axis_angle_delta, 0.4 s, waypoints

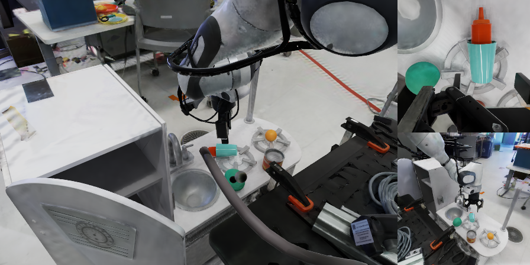R 641 25 110, -10 -10 -99, 72 -69 0, 71. Camera 124 463 685, 65 -41 -64, -54 -84 0

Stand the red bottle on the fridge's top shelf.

position: 0.9 0.6 -0.6; rotation: 0.02 0.21 0.98 1.5; gripper: 7.2
